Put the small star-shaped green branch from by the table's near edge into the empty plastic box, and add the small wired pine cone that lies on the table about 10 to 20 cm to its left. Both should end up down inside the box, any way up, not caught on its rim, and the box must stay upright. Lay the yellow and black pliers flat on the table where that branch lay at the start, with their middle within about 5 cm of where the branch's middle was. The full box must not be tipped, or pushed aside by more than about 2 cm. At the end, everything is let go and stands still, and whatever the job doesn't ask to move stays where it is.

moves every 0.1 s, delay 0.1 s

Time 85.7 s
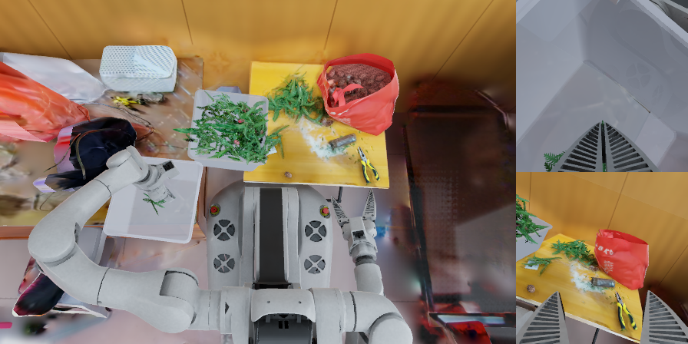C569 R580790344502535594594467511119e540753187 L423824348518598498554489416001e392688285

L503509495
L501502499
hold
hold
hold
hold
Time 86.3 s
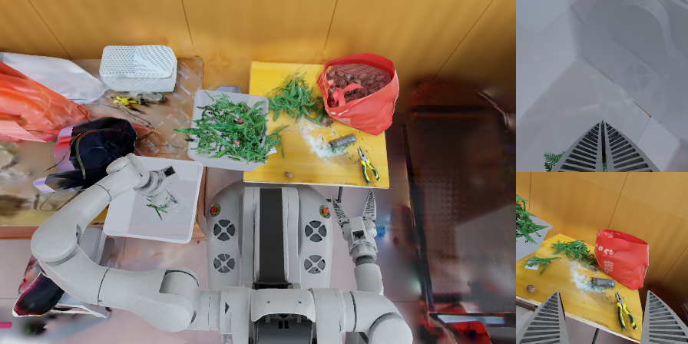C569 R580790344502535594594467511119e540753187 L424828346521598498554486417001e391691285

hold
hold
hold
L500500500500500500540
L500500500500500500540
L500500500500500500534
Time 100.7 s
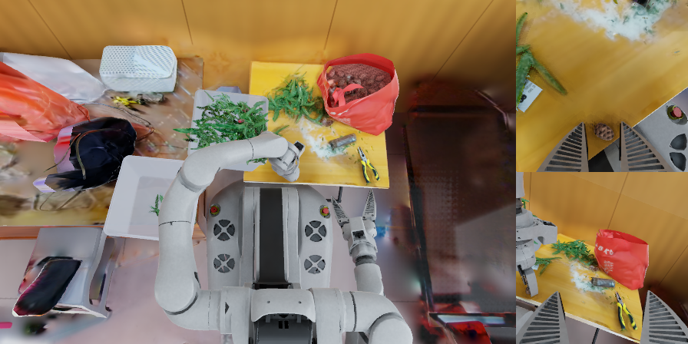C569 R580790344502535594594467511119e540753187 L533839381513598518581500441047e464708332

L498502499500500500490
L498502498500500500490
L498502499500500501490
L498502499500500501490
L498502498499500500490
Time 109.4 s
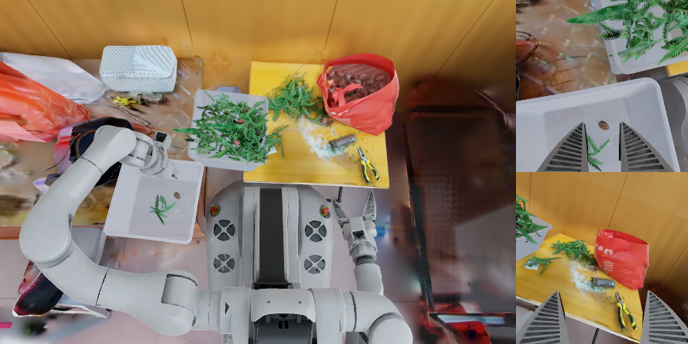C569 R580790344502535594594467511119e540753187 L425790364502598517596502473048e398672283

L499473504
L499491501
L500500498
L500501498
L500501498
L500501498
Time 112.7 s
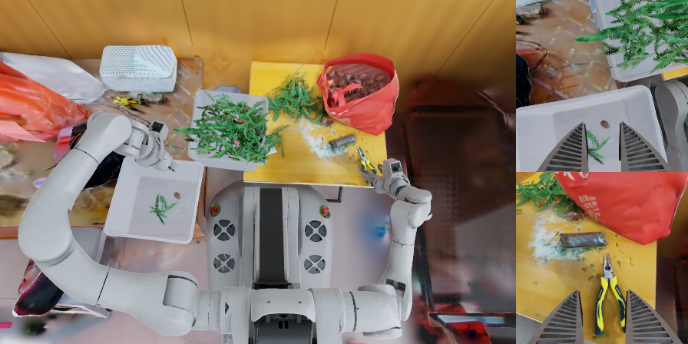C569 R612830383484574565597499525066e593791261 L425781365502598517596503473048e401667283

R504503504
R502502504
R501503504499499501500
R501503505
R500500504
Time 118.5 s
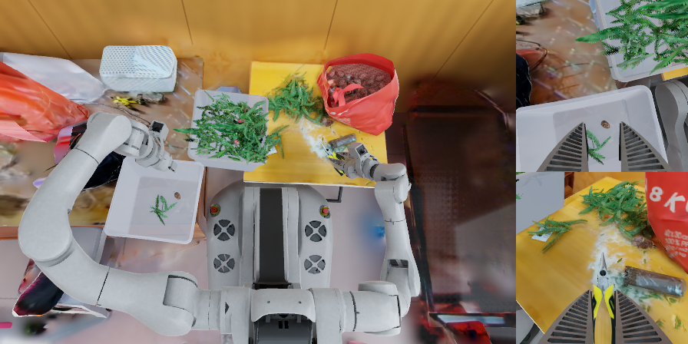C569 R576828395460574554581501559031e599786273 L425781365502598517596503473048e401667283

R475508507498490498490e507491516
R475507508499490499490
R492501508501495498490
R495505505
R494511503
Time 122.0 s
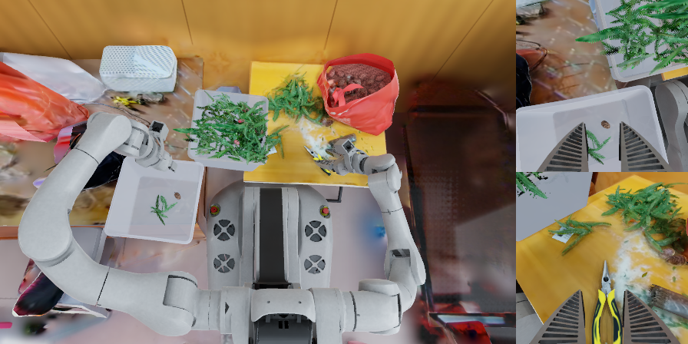C569 R565827395454576546572501569059e603782279 L425781365502598517596503473048e401667283

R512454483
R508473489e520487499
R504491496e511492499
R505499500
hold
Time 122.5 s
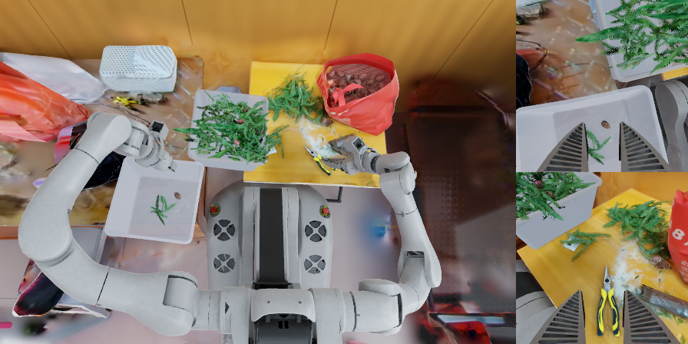C569 R568813390454576546572501569059e611777279 L425781365502598517596503473048e401667283

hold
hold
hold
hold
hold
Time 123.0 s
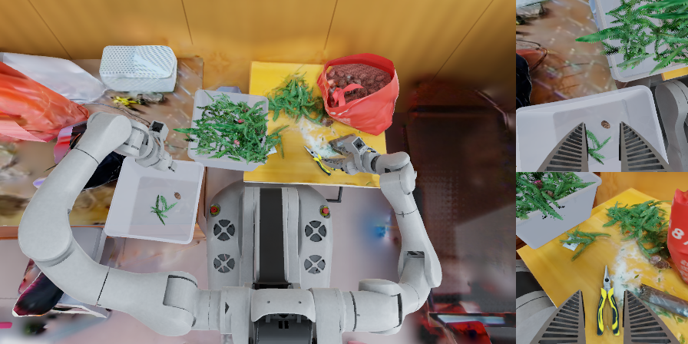C569 R569813389455576546572501569059e611777279 L425781365502598517596503473048e401667283

hold
hold
hold
hold
hold
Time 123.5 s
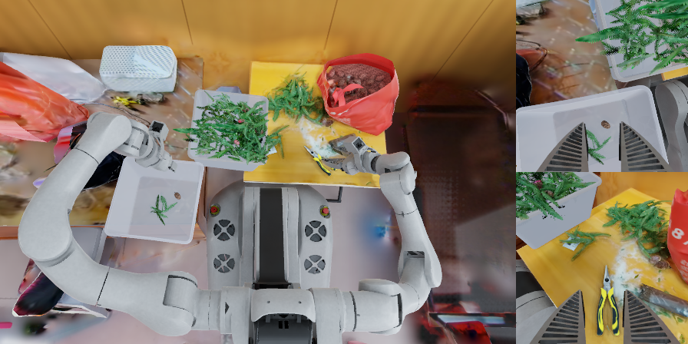C569 R569813389455576546572501569059e611777279 L425781365502598517596503473048e401667283

hold
hold
hold
hold
hold
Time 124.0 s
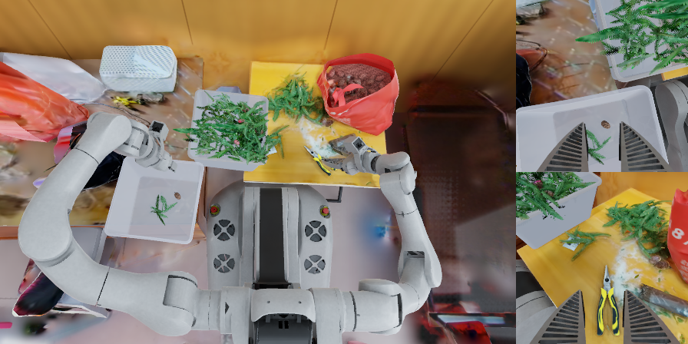C569 R569813389455576546572501569059e611777279 L425781365502598517596503473048e401667283

done
